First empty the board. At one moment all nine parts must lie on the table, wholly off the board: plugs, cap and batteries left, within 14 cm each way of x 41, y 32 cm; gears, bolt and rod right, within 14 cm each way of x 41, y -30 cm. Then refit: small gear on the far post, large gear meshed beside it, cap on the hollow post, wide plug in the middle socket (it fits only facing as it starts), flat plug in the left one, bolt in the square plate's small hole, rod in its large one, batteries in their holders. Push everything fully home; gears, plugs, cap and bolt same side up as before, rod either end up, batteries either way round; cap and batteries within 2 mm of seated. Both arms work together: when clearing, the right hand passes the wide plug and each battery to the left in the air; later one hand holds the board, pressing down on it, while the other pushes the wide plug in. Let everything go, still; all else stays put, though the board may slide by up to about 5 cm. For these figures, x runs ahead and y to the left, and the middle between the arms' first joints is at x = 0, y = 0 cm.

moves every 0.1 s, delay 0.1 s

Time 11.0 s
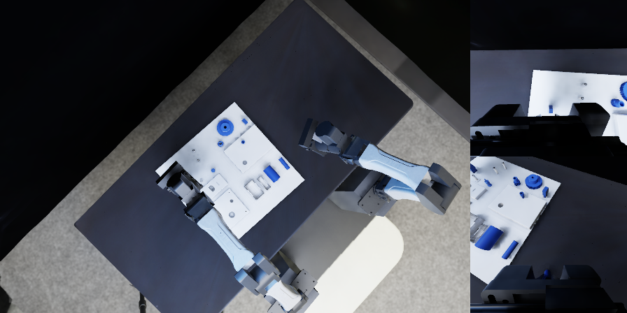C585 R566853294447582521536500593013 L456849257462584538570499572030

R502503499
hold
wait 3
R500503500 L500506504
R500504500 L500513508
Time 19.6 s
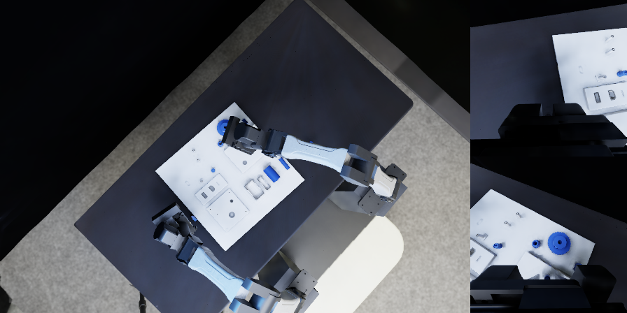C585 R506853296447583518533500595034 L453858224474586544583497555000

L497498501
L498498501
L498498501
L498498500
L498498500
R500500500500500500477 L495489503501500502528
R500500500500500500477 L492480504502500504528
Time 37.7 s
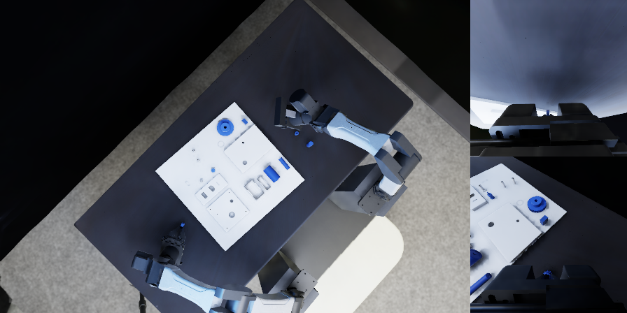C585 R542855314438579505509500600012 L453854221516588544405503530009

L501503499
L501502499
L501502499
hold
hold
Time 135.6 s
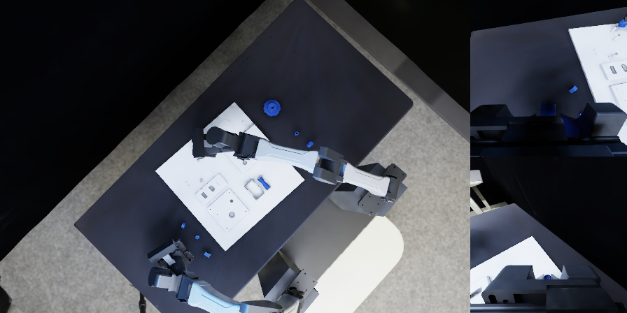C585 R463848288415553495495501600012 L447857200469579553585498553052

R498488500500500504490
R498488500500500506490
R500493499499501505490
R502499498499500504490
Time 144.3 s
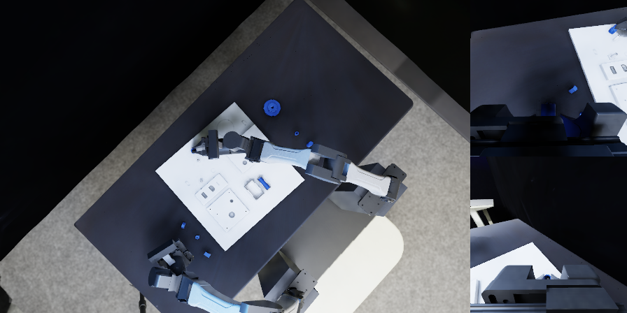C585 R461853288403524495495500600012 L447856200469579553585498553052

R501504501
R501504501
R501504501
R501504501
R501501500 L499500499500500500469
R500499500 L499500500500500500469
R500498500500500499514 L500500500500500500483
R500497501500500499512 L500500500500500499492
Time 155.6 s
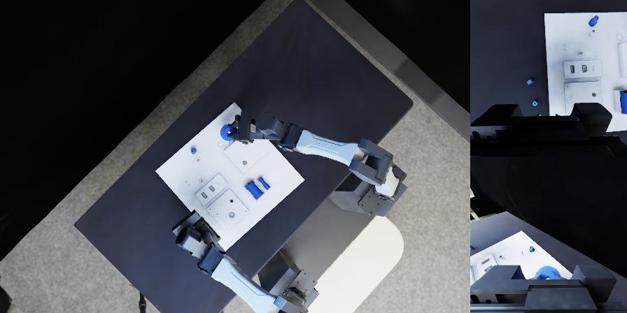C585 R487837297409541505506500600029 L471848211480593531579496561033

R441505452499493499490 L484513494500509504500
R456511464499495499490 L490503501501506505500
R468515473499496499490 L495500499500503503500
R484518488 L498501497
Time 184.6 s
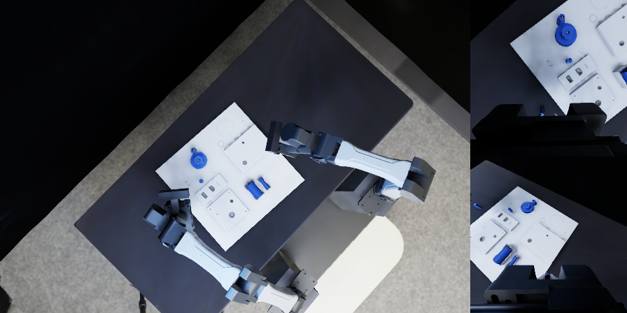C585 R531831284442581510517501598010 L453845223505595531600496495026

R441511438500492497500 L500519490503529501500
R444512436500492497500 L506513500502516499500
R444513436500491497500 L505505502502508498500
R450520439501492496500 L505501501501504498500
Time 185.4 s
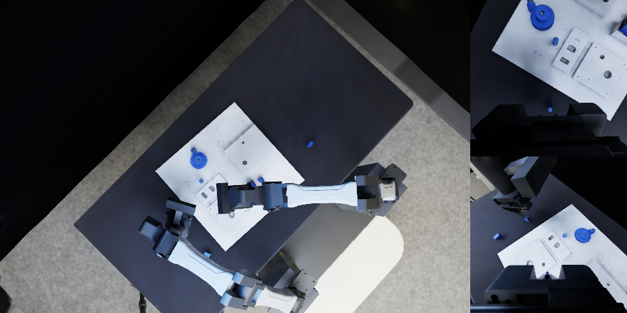C585 R498837245441581494491502600010 L452850221511594532596499471026

R498541496502501496500 L505500499
R502532500502502496500 L502500499
R507530501502502494500
R510530501502502493500
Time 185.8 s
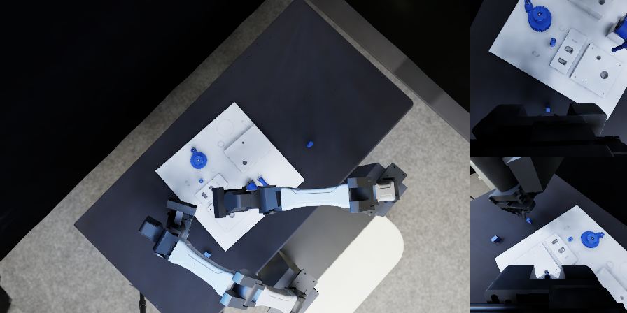C585 R495840244439579494491501600010 L453850220513594532596497471026

R509529500502502493500
R509529500501502493500
R508528500501502493500
R508526499501501494500
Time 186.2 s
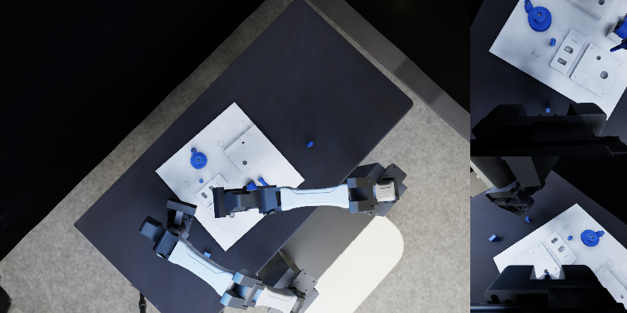C585 R496843244441581495493501600010 L453850221513594532596497471026

R506519499501501495500
R502508498
R499499498
R499496499
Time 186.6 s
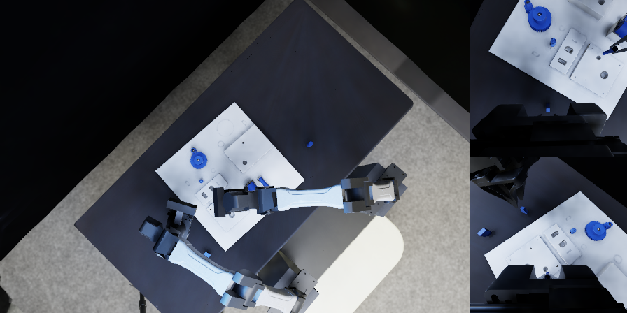C585 R497848244445583496493500600010 L453850220513594532596497471026

R499496500
R499496500
R499496500
R498496500
R498496500
R498495500
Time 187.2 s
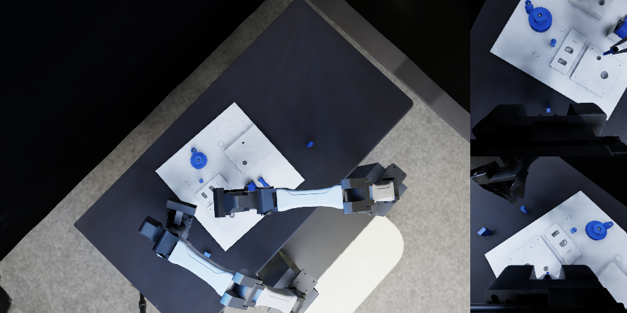C585 R498849244446584496493500600010 L453849221512594532596498471026

R497495500
R497496500
R497496500
R498497500
hold
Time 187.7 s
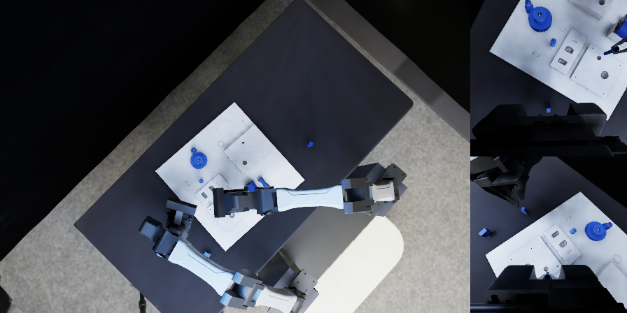C585 R497848244445583496493500600010 L453850221512594532596497471026

hold
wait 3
R499500500 L504505499499500499500
R497501499 L508510498498500498500
R497503498 L509515499498500497500
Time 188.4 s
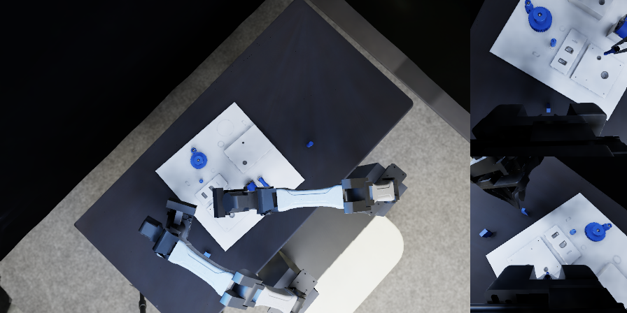C585 R497847244444583496493500600010 L453850221512594532596497471026

R498506497 L510521500498500497500
R500510497 L506522502499499499500
R500512496 L505523503499499499500
R500511497 L507518502
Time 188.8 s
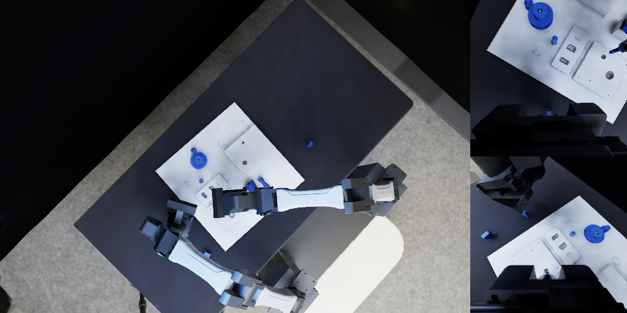C585 R496847244444583496493500600010 L452853221511594533596499471026

R500509497 L508513500
R500508498 L509511499498500498500
R500508498 L508510499
R500508498 L509510498498500498500
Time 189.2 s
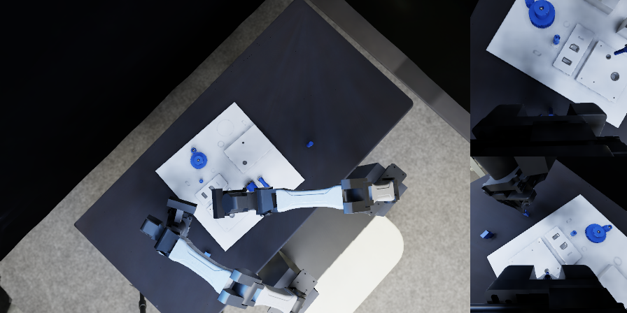C585 R496847243444583496493500600010 L452855222511594533596499471026

R500508498 L509508498
R501508499 L507505499
R501506500 L502501500
R501503501
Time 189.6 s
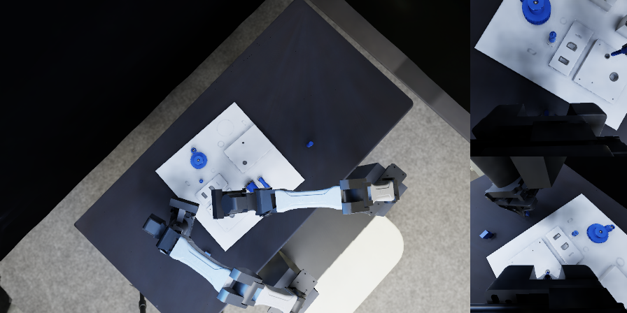C585 R496849243444583496493500600010 L454857222513594532596497471026

L500499499
L500498498
L499498499
L498496500
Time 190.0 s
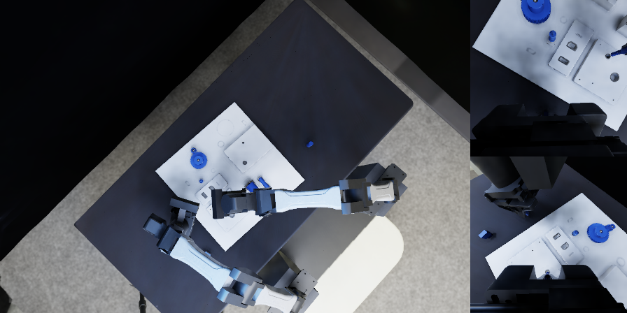C585 R496849243444583496493500600010 L454858221513594531596496471026

L499496500
L499496500
L499496500
L499497500
L499497500
L499497500
L499497500
L499497500
L499497500
R501503500 L498497500
R501504500 L497496500
R501506500 L496496500
R502507500 L495495500
R502507500 L496495500
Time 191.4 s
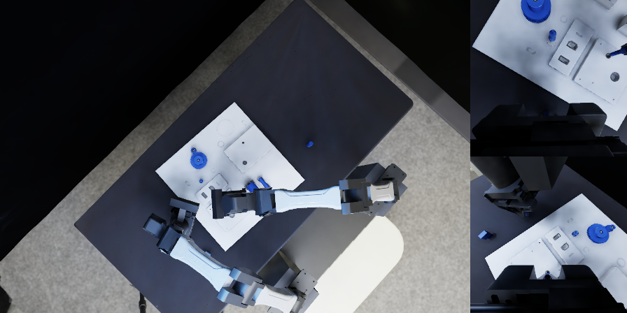C585 R495849243444583496493500600010 L454858221513594531596496471026

R503508500 L495495501
R503509500 L495495502
R503509500 L495495502
R502509500 L496497502
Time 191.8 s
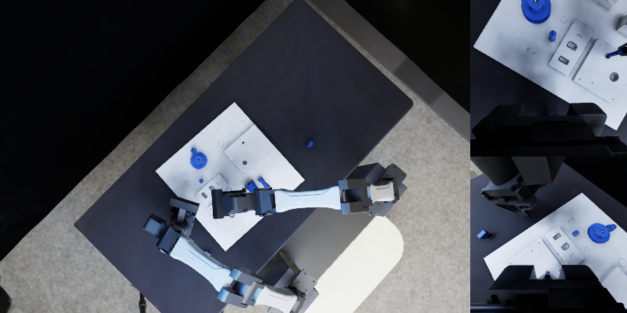C585 R496850243444583496493500600010 L454857222513594531596497471026

R502509500 L498500501
R503509500
R504508500
R503507500
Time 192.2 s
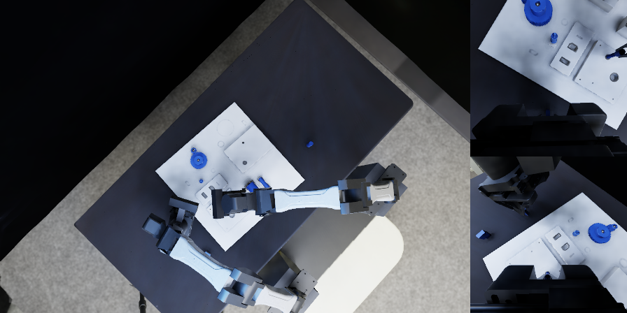C585 R496851243444583496493500600010 L454856222512594532596497471026

R502506500 L500502500
R502506500 L500502500
R502505500 L500503500
R502505500 L500503500
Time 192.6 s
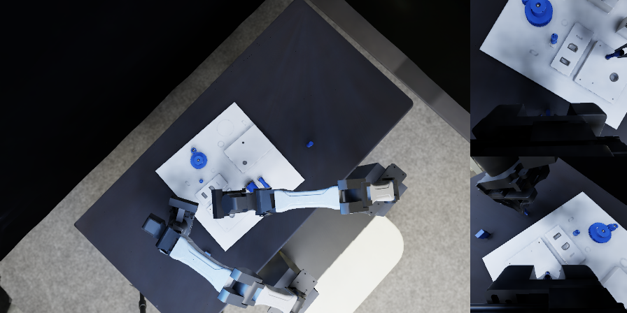C585 R496851243444582496493500600010 L453856222512594532596498471026

R502505500 L501503499
R502505500 L501503499
R502505500 L501503499
R502505500 L501503499
R502505500 L501503499
R502505500 L501503499
R502504500 L501503499
R502502499 L501504499
R503499499 L501504500
R503496499 L501505499
R503494499 L501506499
R503494499 L501506499
R502494499 L501506499
R503494499 L501506499
R502494499 L501506499
R502495499 L502505499
R503496499 L502504499
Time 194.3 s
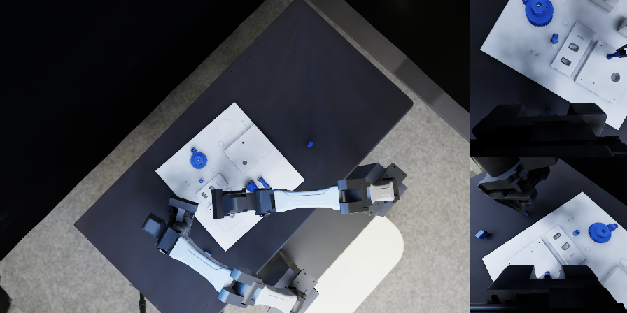C585 R496851243444583496494500600010 L453856222512594532596498471026

R501496499 L502503499
R500497499 L502503499
R500498499
R501499499
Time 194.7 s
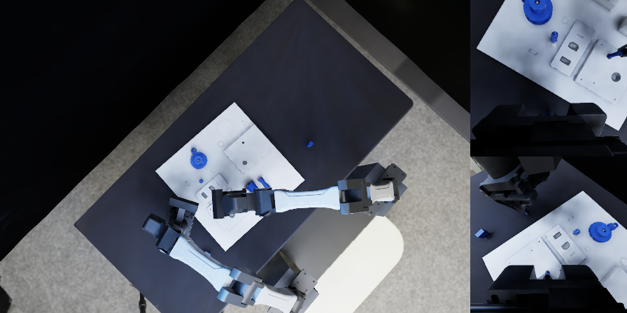C585 R496851243444583496494500600010 L454857222513594531596497471026

R501500499
R501501500
R501502500
R501504499
R501504500
R501504500
hold
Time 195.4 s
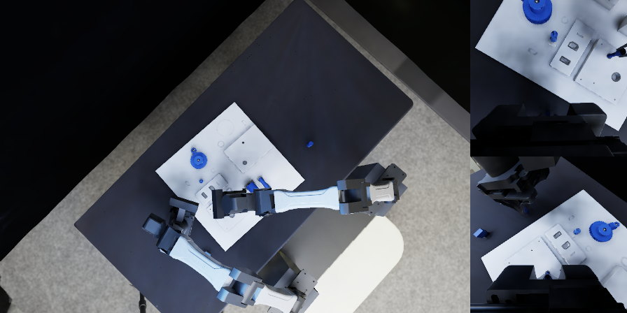C585 R496852243445583496494500600010 L454857222513594531596497471026

R500497499
R500497499
R500497500
R500498500
R500497500
R500497500
R500497500
R500497500
R500497500
R500497499
R500500500
R499502500
R499504500
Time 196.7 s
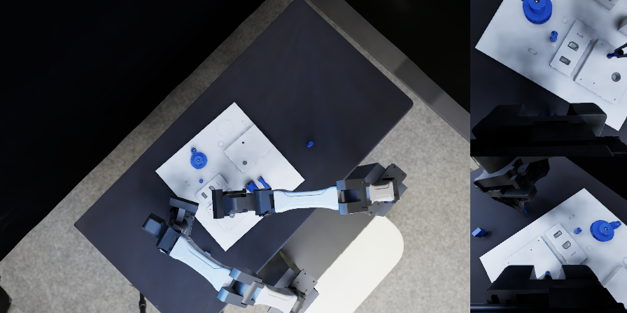C585 R496853243445583496494500600010 L454857222513594531596497471026

R499507500
R499506500
R499506500
R500506500
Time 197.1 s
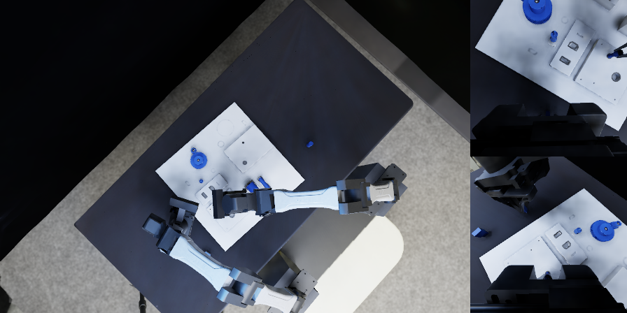C585 R496853243444583496494500600010 L454857222513594531596497471026

R499506500
R500506500
R500505500
R500505500
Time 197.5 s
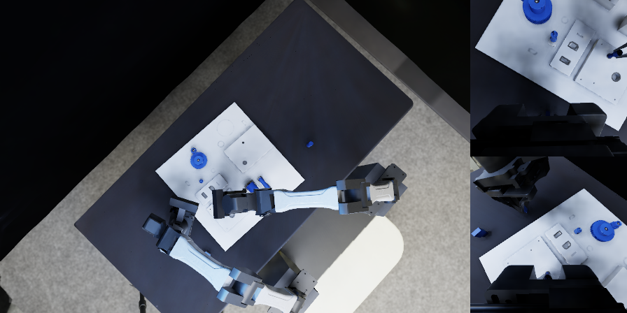C585 R496853243444583496494500600010 L454857222513594531596497471026

R500504500
R500504500
R500504500
R500504500
R500504500
R500504500
R500504500
R500504500
R500503500
R500503500
R500503500
R500501500 L500499500500500500483
R499499500 L500499500500500500483
R499498500500500500511 L500499500500500500495
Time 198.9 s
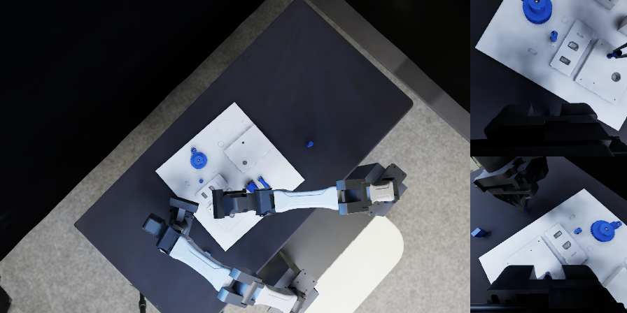C585 R496853243444583496494500600010 L454857222513594531596497471008

R499497500500500500511
R499493500500500500513
R497484500
R497480500
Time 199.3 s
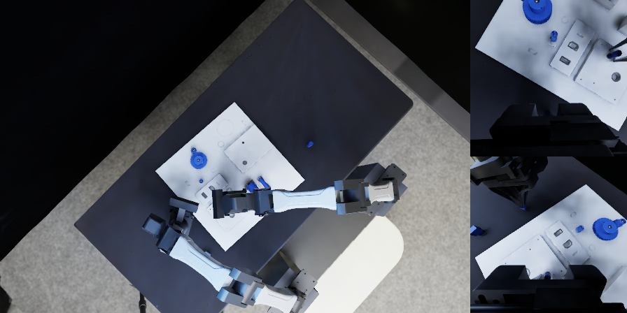C585 R497855243446584497494500600024 L454857222513594531596497471009

R497477499
R490465499500500506500 L495490503502500502500
R483452499499499509500 L490480505503500504500
R480437499499500512500 L490470506503500504500
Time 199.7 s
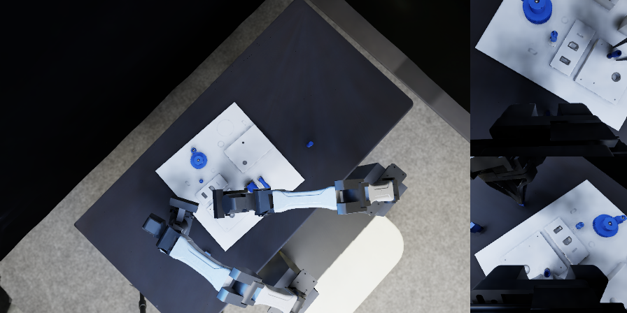C585 R499855243449586497494500600024 L454857222513594531596497471009

R477423499499500514500 L488460508504500505500
R504434504499501508512 L500466505502495502500
R530448510500502502512 L513475503500491499500
R554457521500505501505 L524482510498480498500
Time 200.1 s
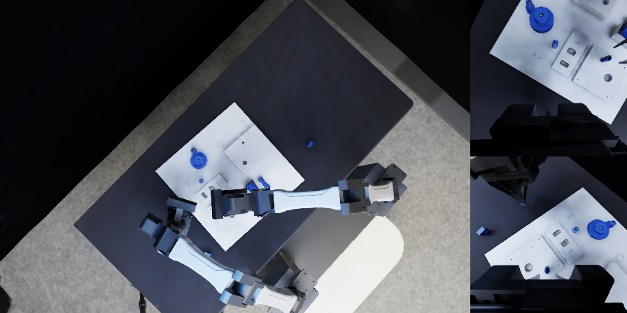C585 R502849244453588498494500600038 L453851222512594532596497473009

R561456529500507505500 L531483517497469498500
R555451540500511512500 L533483539498454501500
R550450546500513515500 L533484552499441502500
R549457551500514514500 L533486551500437501500
